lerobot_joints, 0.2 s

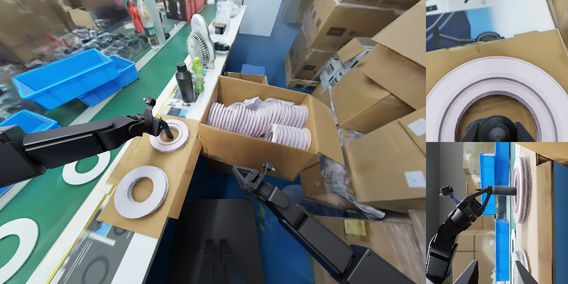R joints 20 29 33 -105 -103 17 11, 358 -65 89, 66 75 -1, -1 0 -100, 25. L joints 49 -59 -82 105 71 23 -23, 565 253 111, 64 -30 -71, -42 -91 0, 25. Torso joints 40. Base. Camera 218 25 543, 50 0 -87, 0 -100 0
{"right_j1.pos": 20.0, "right_j2.pos": 29.5, "right_j3.pos": 32.5, "right_j4.pos": -105.3, "right_j5.pos": -102.6, "right_j6.pos": 17.0, "right_j7.pos": 11.2, "right_grip.pos": 25, "left_j1.pos": 48.7, "left_j2.pos": -59.3, "left_j3.pos": -81.8, "left_j4.pos": 105.5, "left_j5.pos": 71.2, "left_j6.pos": 23.4, "left_j7.pos": -22.8, "left_grip.pos": 25, "t1.pos": 40.1, "forward.pos": 0.0, "left.pos": 0.0, "turn_left.pos": 0.0}

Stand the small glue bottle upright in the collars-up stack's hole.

{"right_j1.pos": 20.0, "right_j2.pos": 29.5, "right_j3.pos": 32.5, "right_j4.pos": -105.3, "right_j5.pos": -102.6, "right_j6.pos": 17.0, "right_j7.pos": 11.2, "right_grip.pos": 26, "left_j1.pos": 49.0, "left_j2.pos": -58.9, "left_j3.pos": -81.7, "left_j4.pos": 104.7, "left_j5.pos": 70.8, "left_j6.pos": 22.8, "left_j7.pos": -22.8, "left_grip.pos": 0, "t1.pos": 40.1, "forward.pos": 0.0, "left.pos": 0.0, "turn_left.pos": 0.0}
